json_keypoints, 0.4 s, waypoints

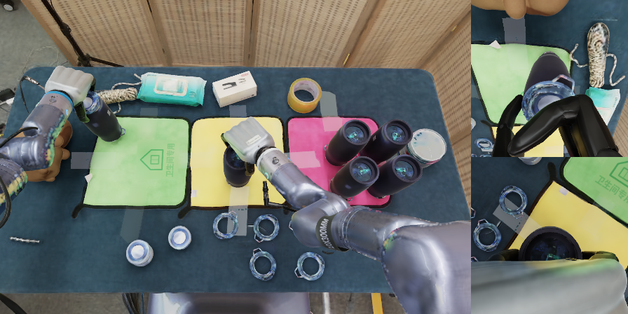R 486 -20 175, -16 21 -97, 81 59 -1, 75, tips -10 85 130, -20 146 143, -27 81 91, -40 84 74, -56 80 64. L 620 375 179, -1 -14 -99, 100 2 -1, 74, tips 20 82 132, 34 142 144, 34 79 85, 49 83 74, 61 81 59. Camera 229 -18 865, 35 1 -94, 3 -100 0
{"right": {"points": [505.5, -45.1, 290.8, 448.1, -48.3, 175.2, 524.6, 7.7, 174.6], "thumb": [-10.3, 85.3, 130.4], "index": [-19.8, 145.9, 142.9], "middle": [-26.5, 81.1, 90.6], "ring": [-39.9, 83.6, 74.4], "little": [-55.9, 79.6, 64.5]}, "left": {"points": [621.0, 391.3, 297.6, 667.1, 375.6, 178.4, 573.5, 373.9, 179.2], "thumb": [20.4, 81.8, 131.9], "index": [33.8, 142.4, 144.0], "middle": [33.9, 78.8, 84.9], "ring": [48.9, 82.6, 74.4], "little": [61.1, 81.3, 59.0]}}

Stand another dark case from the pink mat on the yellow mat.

{"right": {"points": [506.9, -44.6, 292.9, 459.0, -40.8, 177.0, 518.0, 2.2, 177.0], "thumb": [-10.2, 85.2, 130.5], "index": [-19.8, 145.6, 142.9]}, "left": {"points": [622.8, 391.3, 300.3, 659.6, 375.8, 181.3, 586.0, 374.4, 181.5], "thumb": [20.5, 81.7, 132.0], "index": [33.9, 141.8, 144.0]}}
